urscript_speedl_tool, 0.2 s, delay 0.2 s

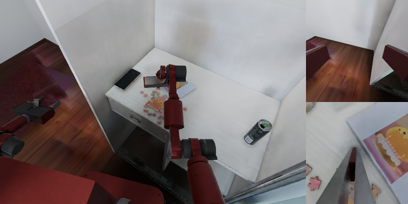R 28 777 669, -4 87 50, 100 0 8, 0. L -536 757 544, 23 40 89, 97 -1 -25, 92. Camera 802, 0 81 58, 100 0 0

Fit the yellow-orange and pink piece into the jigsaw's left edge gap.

speedl(in_tool([-0.005, -0.003, -0.001, 0.00, -0.24, 0.00]), a=5) # right
rq_move(166) # right
speedl(in_tool([0.000, 0.000, 0.000, 0.00, 0.00, 0.00]), a=5) # left
rq_move(1) # left
